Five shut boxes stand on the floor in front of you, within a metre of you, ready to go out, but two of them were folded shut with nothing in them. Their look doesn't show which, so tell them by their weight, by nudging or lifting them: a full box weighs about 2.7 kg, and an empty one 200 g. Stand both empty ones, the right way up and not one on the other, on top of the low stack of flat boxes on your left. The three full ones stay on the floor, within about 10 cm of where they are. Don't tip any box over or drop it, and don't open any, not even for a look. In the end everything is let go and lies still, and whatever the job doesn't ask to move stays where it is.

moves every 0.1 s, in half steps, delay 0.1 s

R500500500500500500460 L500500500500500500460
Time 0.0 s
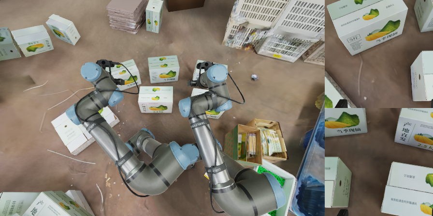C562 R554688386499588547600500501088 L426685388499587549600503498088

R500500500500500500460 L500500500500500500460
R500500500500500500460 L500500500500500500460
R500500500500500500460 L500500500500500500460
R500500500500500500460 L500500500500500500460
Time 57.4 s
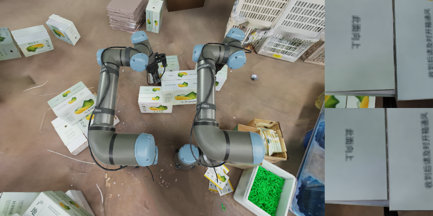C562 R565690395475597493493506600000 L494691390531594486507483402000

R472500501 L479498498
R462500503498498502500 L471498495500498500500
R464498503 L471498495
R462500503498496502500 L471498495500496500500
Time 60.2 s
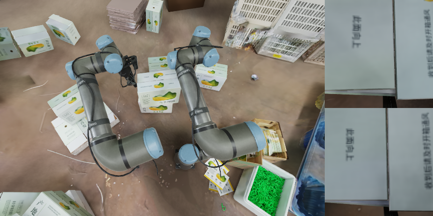C562 R528690397476596489484507599000 L458690386534593490516484403000

R462498503 L471500495500498498500
R462500503501496504500 L471500495
R462502503 L471500495502496498500
R462502503 L470500493
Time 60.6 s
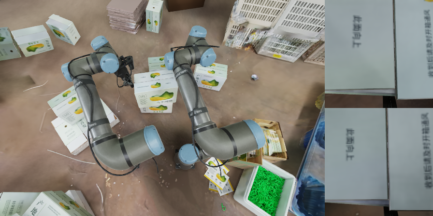C562 R522690398475596490482506598000 L453690386535593490517483403000

R462504503 L470500493
R462504503498498500500 L471500495500498498500
R472502503 L481500496
R474502501498496502500 L481500496500496498500
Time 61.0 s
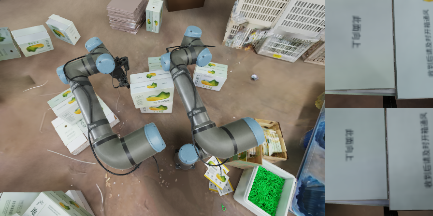C562 R517691398475596489482507598000 L447691385536593491518483403000

R470500502 L479500496
R462500503 L471500495502496498500
R462502503498498502500 L470500493
R462504501 L470500493502496498500
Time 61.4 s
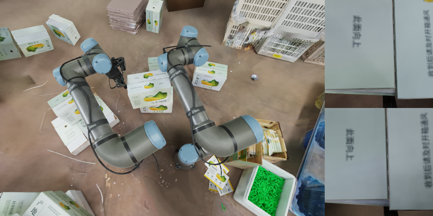C562 R512691398474596488480507598000 L442691384537593492520484403000

R462502503500496502500 L470502493
R462500503 L470502493500496498500
R464502503498496502500 L473502495
R474502501 L481500496
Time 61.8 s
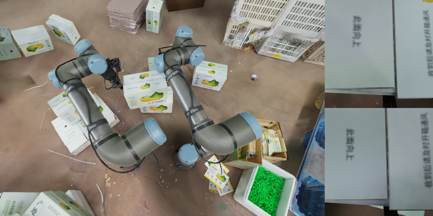C562 R506691398474596488478506597000 L437691383538592493522483404000

R472500501 L481500496502498498500
R470500502500498502500 L478500494
R462502503501496504500 L472502493501496496500
R462502503 L472502493
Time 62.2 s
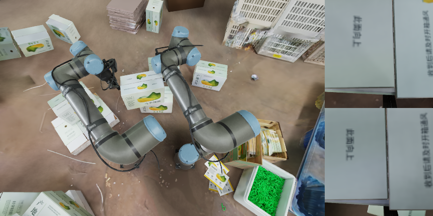C562 R501691399473596488477506597000 L432691382539592493523484404000

R462502501 L470502493501496496500
R463504499498498502500 L471502495
R461504499499496504500 L470500493501496496500
R462502501 L470502493
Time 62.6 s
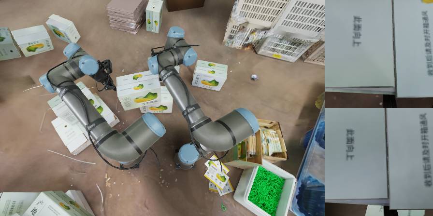C562 R495692399472595487475506597000 L427692381540591495524484404000

R472502501 L481500496
R474504501496498503500 L481502496502498498500
R469502500 L478500494502496498500
R461502499499496504500 L472502491501494496500
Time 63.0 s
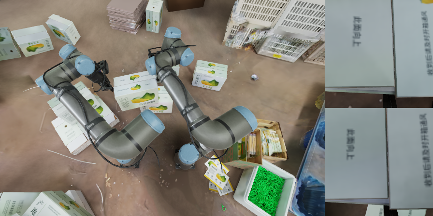C562 R490692398471594485474507596000 L422692380542591496526484405000

R464500501 L472502491
R462502501499496504500 L472502491501496496500
R461504499 L472502493
R461502499499496504500 L472502491501496496500
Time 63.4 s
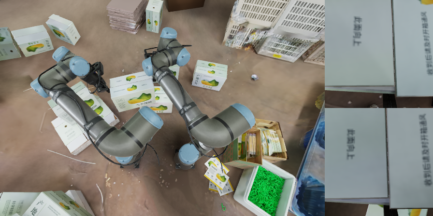C562 R484693398470594484472507596000 L417693378543590497528484405000

R461500499499498504500 L472502493
R472500501 L480502494
R473502499499498504500 L481502496502496498500
R469502500499496506500 L478502492
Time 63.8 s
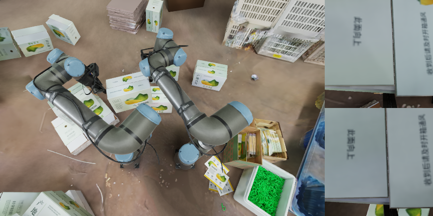C562 R480693398468593484471507595000 L412693377545589498529483406000

R463504497499496506500 L471504489501494496500
R463506497497496505500 L473504489501496496500
R463506497 L471504489501496496500
R463506499497496505500 L472502491501496496500
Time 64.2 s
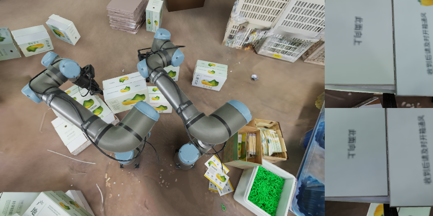C562 R474694398466592482468507595000 L407694375547588500532484407000

R461502499499496506500 L472502491501496496500
R461502499499496506500 L471502489501496496500
R473502499 L482502493
R473504497496498503500 L482502491502496498500
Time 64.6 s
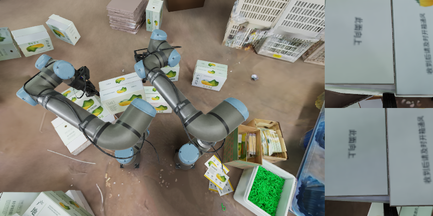C562 R468694397464591481466506594000 L402695374549587502533483407000

R471506495497498505500 L480504492502496498500
R462506495497496505500 L473506487503496495500
R463506497499496506500 L473506489501496496500
R464508495497496505500 L475506486501496496500
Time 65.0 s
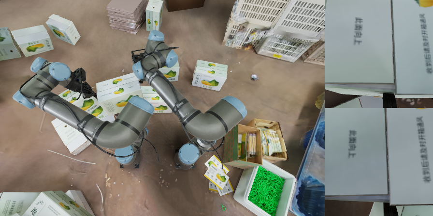C562 R463696397462590479464507593000 L397696372550587504535484408000

R463506497499496506500 L473506487501494496500
R464510495497496505500 L473506487503496495500
R462508495497496505500 L473506487503496495500
R475508497 L482504493
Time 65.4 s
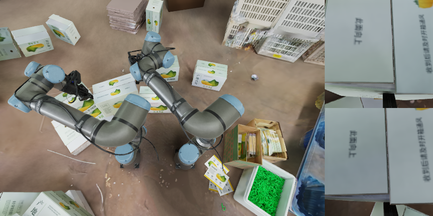C562 R457696396460589478462506592000 L392697369552585506537484409000

R475506497498498502500 L484504491501496496500
R471506497499498504500 L482506489
R464508495499496504500 L475508484501494496500
R464512493497496505500 L475510484502494498500
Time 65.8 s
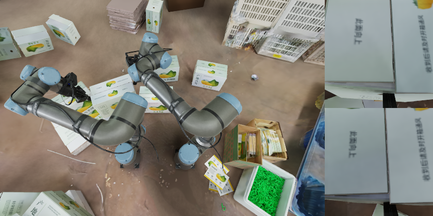C562 R453697395458588476461506592000 L388698367553584508539484409000

R466512492497494505500 L475508484501494496500
R464514493497496505500 L475510486501496496500
R464514493497496505500 L475508486501496496500
R464512493497496505500 L475508484502496498500
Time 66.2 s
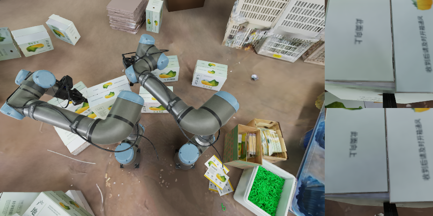C562 R447699394457586474458506591000 L384700365555583510541483411000

R475508495 L484506489
R477510494498496502500 L484508491502496498500
R473510495498496502500 L484508489502496498500
R466514492497496505500 L477512484501494496500
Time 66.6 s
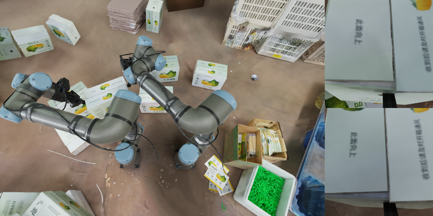C562 R443701393456585473456506590000 L380701362555582512544484412000

R466516492497496505500 L477512484501494496500
R466514490497496505500 L477512484501494496500
R466516492496494503500 L477512484504494497500
R466514490496494503500 L477512484504496497500
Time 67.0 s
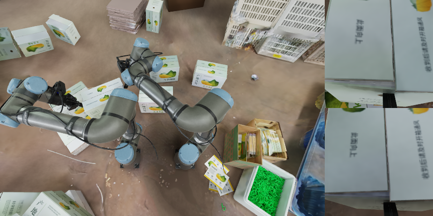C562 R437703392455584470454507588000 L375703359557581515546483413000

R466512492497494505500 L477512484502496498500
R475506495 L486508488
R475508495 L486508488502496498500
R474512493498496502500 L483510487502496498500
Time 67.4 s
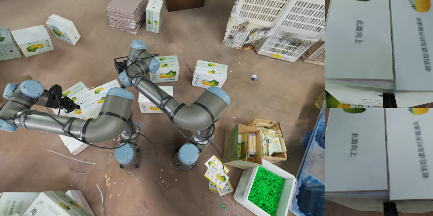C562 R433705391454583468451506587000 L372705357557580516548484414000

R468516490498496502500 L479514484501494496500
R468518492497494505500 L479514484502494498500
R468516490497496505500 L478514482502494498500
R468518490496494503500 L478512482502494498500
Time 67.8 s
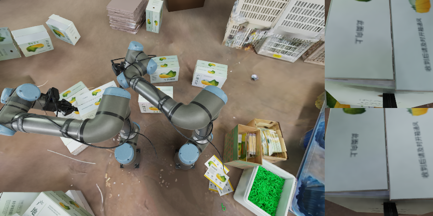C562 R428707390453581466449506586000 L368707354558579519551484415000

R468516490498494502500 L478512482501494496500
R468516492498494502500 L478514482502494498500
R477508496 L486508488
R477510494498498502500 L488510488502498500500
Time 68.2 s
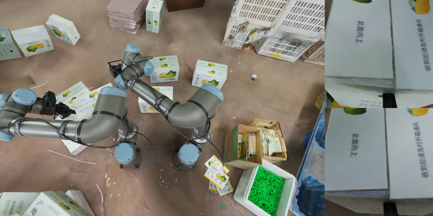C562 R423710388453580464446506584000 L364710351558578522553483417000

R475510495498496502500 L485510487502496498500
R468514490496494503500 L479514484502494498500
R468516492496494503500 L479514484502494498500
R466514492498496502500 L481516483502496498500
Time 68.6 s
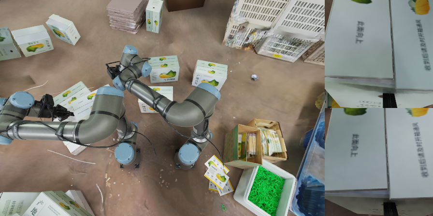C562 R419712387453579462444507583000 L361712348558578524555484418000

R466514492499496504500 L480516481502496498500
R466512492498496502500 L480516481502494498500
R468514490496494503500 L480514481502494498500
R477510494 L488510488
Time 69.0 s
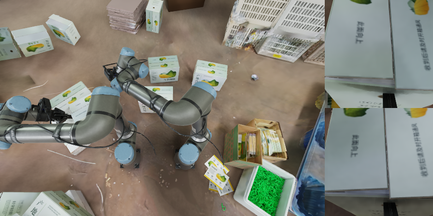C562 R413715386453578460442507581000 L357715345558577526558484420000

R478510494498496502500 L488510490502496498500
R474510493498496502500 L486512488
R468516490499494504500 L481516483502494498500
R468516490498494502500 L481516483
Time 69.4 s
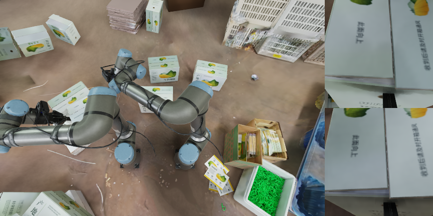C562 R409717384453578458440507580000 L354717343559576528559484421000

R468516490498494502500 L481516483502494498500
R468516492 L481516483502494498500
R468516490499496504500 L481516483502494498500
R468514492499496504500 L483516483502494498500
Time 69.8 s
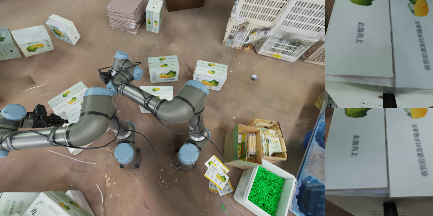C562 R404720383453577456438507578000 L350720339558575531562483423000

R477510494 L488510488
R480514494498496500500 L490510490
R480510494 L490510492502498500500
R476512492498496502500 L488512488
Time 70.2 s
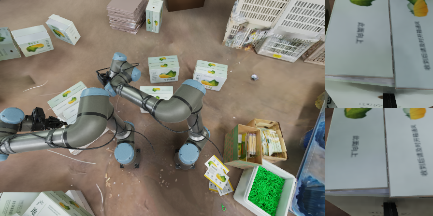C562 R401722382453576455436506577000 L348722337558575532563483424000

R478510494498496502500 L488512490502496500500
R478510494 L490512492
R480510494498496500500 L490510492500496498500
R483508495 L492508491
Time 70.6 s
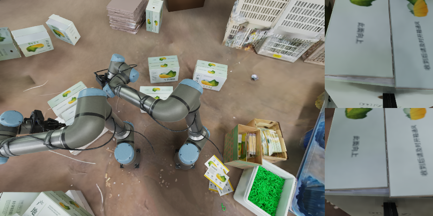C562 R398724381454575454435506575000 L346724335558574534565484425000

R485506495 L493506493
R485506495498498502500 L495506495502498500500
R485506497 L495506495
R487506496 L495506495
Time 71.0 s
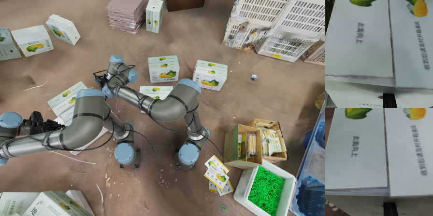C562 R396725380454575452434507575000 L344725334557574535566484426000

R487504496 L495504497500498498500
R489504496500498500500 L495504497
R489504496 L497504496
R491504498 L497504496
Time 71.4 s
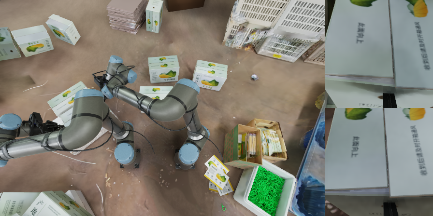C562 R395726380454575452433507574000 L343726334558574535566483427000

R489504498498498502500 L497502496502498500500
R489504498 L497502496
R491502498 L497502496
R491502498
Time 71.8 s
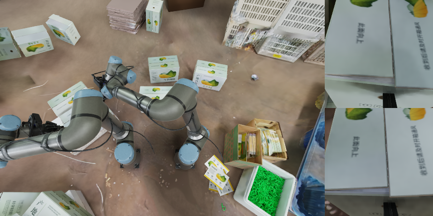C562 R394726380454574451433506574000 L343726333557573536567483427000

R491504498 L498504498
R491504498 L498504498
R491504498 L498504498
R491504498500498500500 L499502496
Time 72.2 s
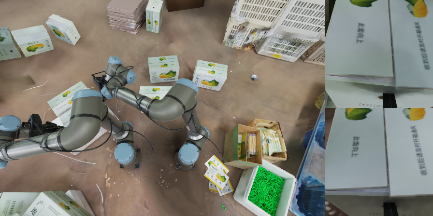C562 R393727380454574451433506574000 L342727333557573536567483427000

R491504498 L499502496500498500500
R491502498 L497502496
R493502497
R494502499
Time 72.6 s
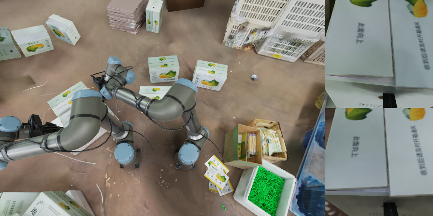C562 R392727379454574451432506573000 L342728332557574536567483428000

R496502499
R496502499
R496500499
R496500499
R496500499
R496500499
R496500499
R496502499 L500502502
R496504499 L500504502
R496506499 L502506502
R498508498 L502506502
R498510498 L502506502
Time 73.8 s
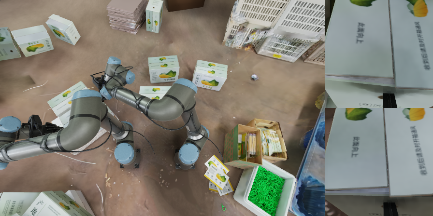C562 R392728379454574451432506573000 L342728332557574536567484428000

R498510498 L502504502
R498510498 L502506502
R498510498 L502506502
R498510498 L502506502
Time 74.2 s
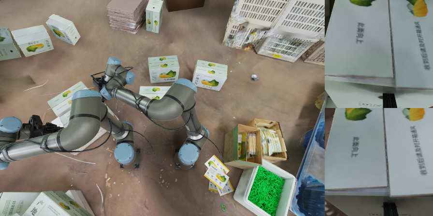C562 R392729379454574451432506573000 L342729332557574536567484428000

R498510498 L502506502
R500510498 L502506502
R499512496 L502506502
R500500500 L500500500
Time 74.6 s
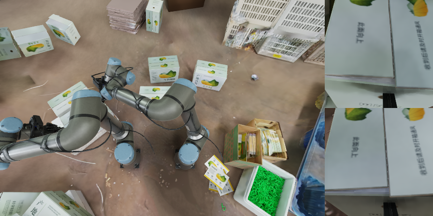C562 R392730380454574451432506573000 L342730332557574536567484428000

R500500500 L500500500
hold
hold
hold
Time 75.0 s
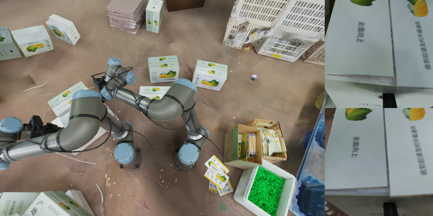C562 R392729379454574451432506573000 L342730332557574537567483428000

R508490511 L490490490
R518480521 L480478481
R530442529500500500540 L470440471500500500540
R532408529502500502540 L470412471500500500540
R532384529502500502540 L468390470500500502540
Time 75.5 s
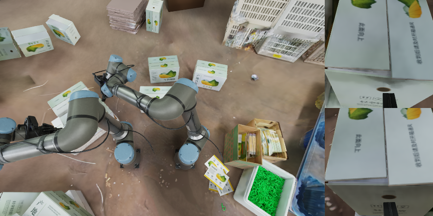C562 R396721383455574451432507573012 L337721328557573537567483428012

R530386529502500502540 L468392471500500502540
R532386530500500500540 L468392471500500500540
R532386530500500500540 L470392471500500500540
R522426518500500500538 L480430479498500500540
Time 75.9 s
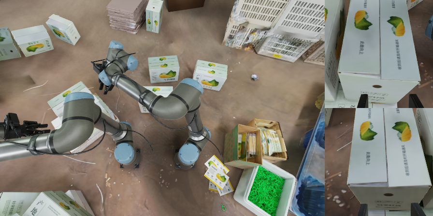C562 R402701389455574451432506573062 L332701323557573537567484428059

R508470509500500502525 L492470489498500500528
R500502500500500500513 L500500498500500500516
hold
hold
